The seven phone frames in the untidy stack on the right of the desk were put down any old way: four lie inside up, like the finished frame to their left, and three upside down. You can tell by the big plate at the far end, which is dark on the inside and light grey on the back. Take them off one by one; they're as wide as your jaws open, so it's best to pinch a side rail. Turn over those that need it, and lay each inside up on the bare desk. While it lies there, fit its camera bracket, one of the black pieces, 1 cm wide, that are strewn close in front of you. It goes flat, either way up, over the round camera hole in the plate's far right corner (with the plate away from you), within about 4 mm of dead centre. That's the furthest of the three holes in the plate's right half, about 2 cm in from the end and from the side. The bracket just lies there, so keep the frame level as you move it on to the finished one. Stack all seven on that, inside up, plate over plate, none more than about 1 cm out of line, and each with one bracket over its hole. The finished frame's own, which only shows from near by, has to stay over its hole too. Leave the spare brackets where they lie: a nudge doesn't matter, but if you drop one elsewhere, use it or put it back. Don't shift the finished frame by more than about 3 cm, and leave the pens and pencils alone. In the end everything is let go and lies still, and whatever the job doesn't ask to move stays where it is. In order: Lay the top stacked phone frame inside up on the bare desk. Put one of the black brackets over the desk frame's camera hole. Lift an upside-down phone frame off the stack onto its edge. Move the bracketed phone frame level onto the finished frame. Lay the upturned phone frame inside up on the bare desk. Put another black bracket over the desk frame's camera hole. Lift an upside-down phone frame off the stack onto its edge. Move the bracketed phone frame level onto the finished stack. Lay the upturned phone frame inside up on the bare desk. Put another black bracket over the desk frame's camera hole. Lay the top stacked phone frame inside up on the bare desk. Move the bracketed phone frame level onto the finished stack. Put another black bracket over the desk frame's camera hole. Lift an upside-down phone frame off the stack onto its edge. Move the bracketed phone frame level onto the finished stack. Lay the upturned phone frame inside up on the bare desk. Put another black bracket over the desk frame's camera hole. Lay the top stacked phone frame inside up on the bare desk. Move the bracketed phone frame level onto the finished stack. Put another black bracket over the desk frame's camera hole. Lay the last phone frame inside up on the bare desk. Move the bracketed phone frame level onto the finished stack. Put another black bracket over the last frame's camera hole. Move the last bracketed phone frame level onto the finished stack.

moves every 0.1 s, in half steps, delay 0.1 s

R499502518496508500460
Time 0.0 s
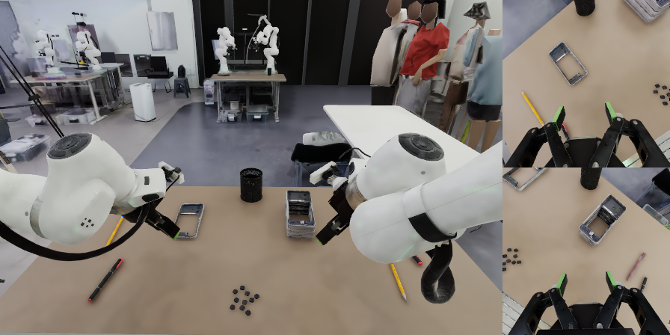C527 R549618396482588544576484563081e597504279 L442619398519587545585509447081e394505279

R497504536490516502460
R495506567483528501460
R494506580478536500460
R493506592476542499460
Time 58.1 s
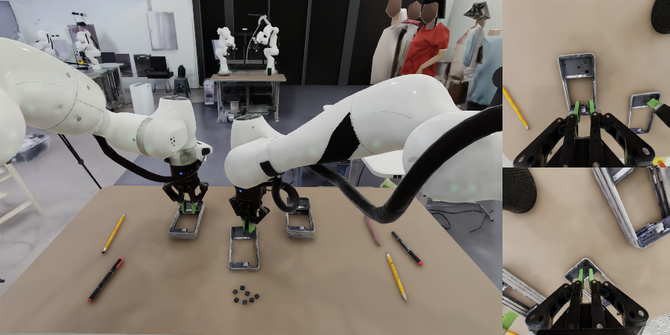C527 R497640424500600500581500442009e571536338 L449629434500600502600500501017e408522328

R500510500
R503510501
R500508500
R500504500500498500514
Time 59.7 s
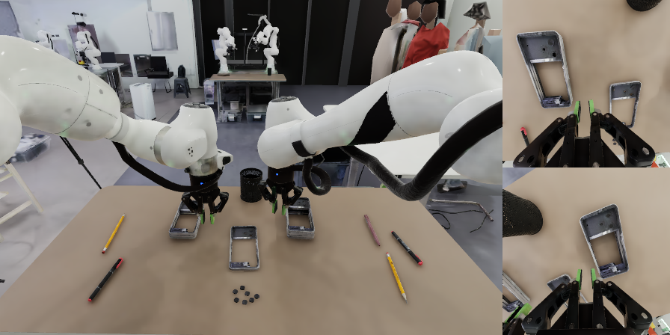C527 R523629434501600503595499468019e582528335 L468632422501600501600499502017e412521325

R604496531503468501500 L571510451501496502500
R578500522503476501500 L547506467
R556498516503482501500 L534506477
R526496506503488501500 L519504488
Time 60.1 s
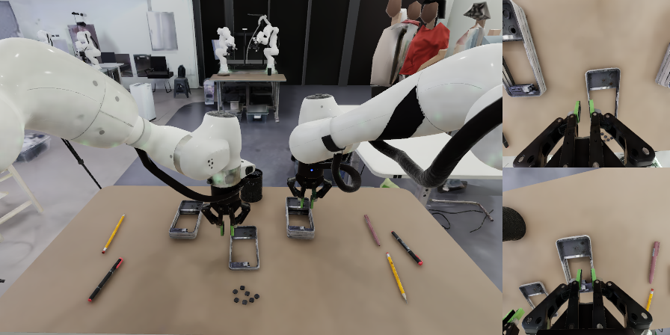C527 R544629441501600505599500490019e590525334 L482634412500600501600500504017e416521323

R519496503500492500500 L514502492
R508498499 L506502498
hold
hold
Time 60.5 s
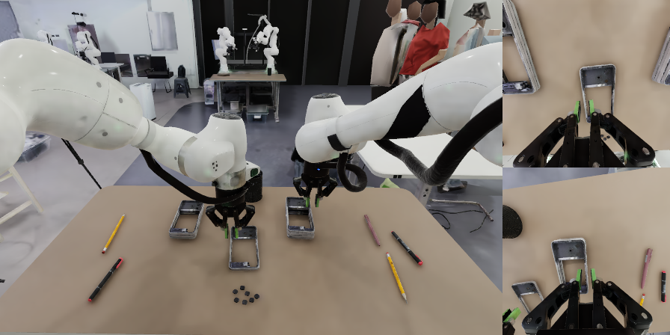C527 R547629442501600506600499493019e591525334 L484634411500600501600500504017e417521323

hold
hold
hold
hold
hold
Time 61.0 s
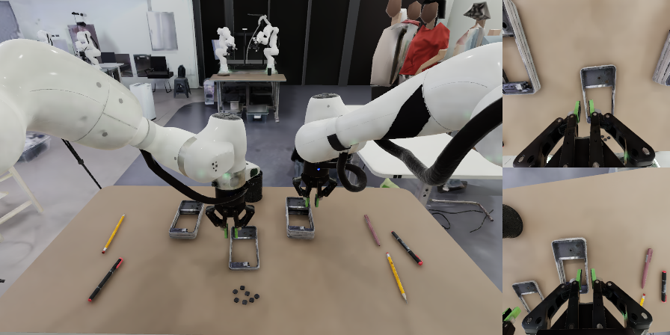C527 R547629442501600505600500493019e591525334 L484634411500600501600500504017e417521323

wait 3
R499516503 L498516501
R500534506 L499532503
R501538508 L499538503
R501530508 L501528502
R499514503 L501512502
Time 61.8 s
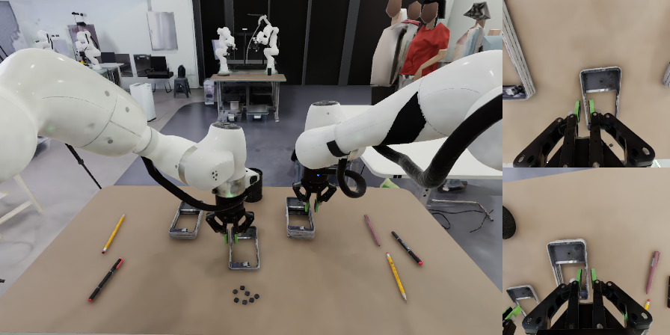C527 R547634442500600505600500493019e591527336 L483640412500600501600500505017e418522325

R499510503 L501508502
R502508504503500501482 L501506502500500500482
R502504504503500501482 L500502500500500500482
R500502500502500499484 L500498500500500500485
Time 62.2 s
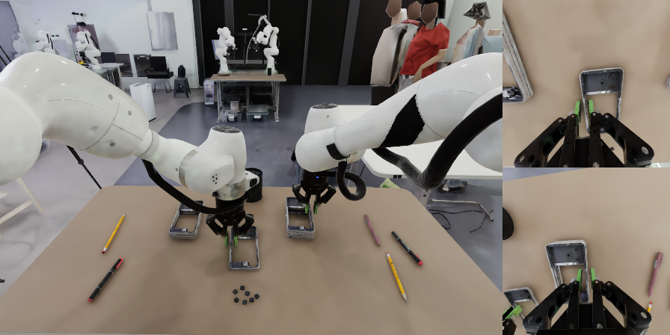C527 R547636443500600505600501493012e591527336 L483642412500600501600500505011e418523326

R500502500500500500493 L500498500500500500494
R500484500500500500495 L500482500500500500495
R501468502500500500495 L500464500500500500495
R500458500500500500495 L499456498500500500495
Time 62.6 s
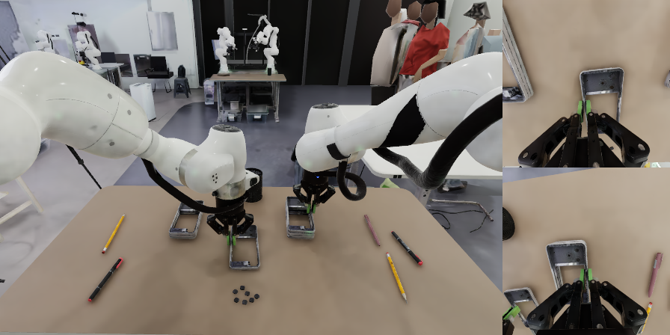C527 R547634443500600506600501494005e591527336 L483640412500600502600500505005e418523325

R499464498 L501462497
R499480498 L501480497
R500486500 L501486497
R498494501 L501492497
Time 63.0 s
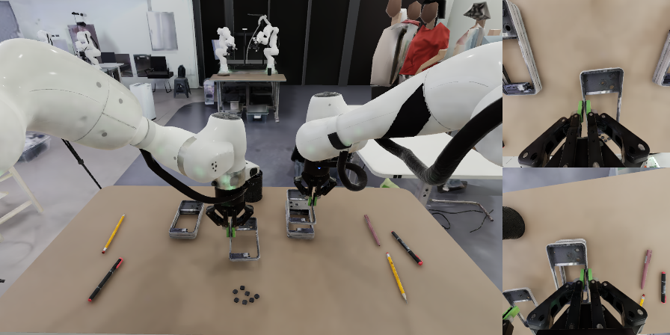C527 R547628443500600506600501493005e591525333 L483634412500600502600500505005e417521323

L501496497
hold
hold
hold
hold
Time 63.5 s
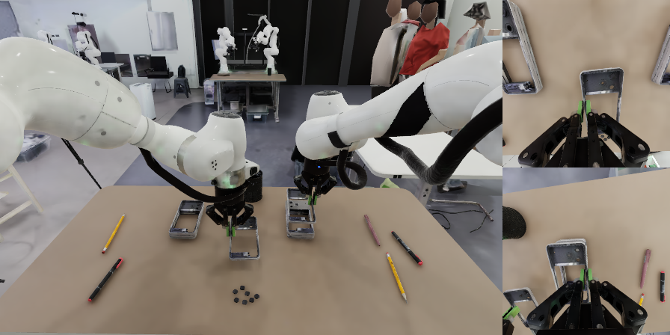C527 R547627443500600506600501493005e591524333 L483633412500600502600500505005e417520322

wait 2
R479504487 L484498518
R458508472499496498495 L467496535500502500495
R425512449497494499495 L438492565498504501495
R412514439499494498495 L426490576498506501495
